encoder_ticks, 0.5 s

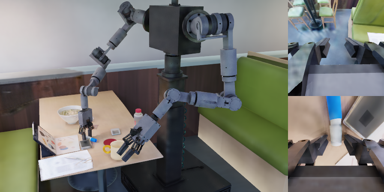R joints 138 -85 -145 -35 -130 -64 104, 549 -277 17, 0 0 -100, 89 45 1, 42. L joints 93 92 -82 -105 16 56 -31, 601 442 287, 73 -3 -68, -1 -100 2, 39. Torso joints 171. Base. Camera 1016 1381 934, -46 -82 -34, -87 48 0
3616,1085,394,1648,570,1314,3226,42,3103,3092,1112,853,2229,2691,1691,39,171,0,0,2048

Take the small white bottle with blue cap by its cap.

3617,1068,424,1690,551,1326,3197,43,3103,3092,1112,853,2229,2691,1691,41,171,0,0,2048
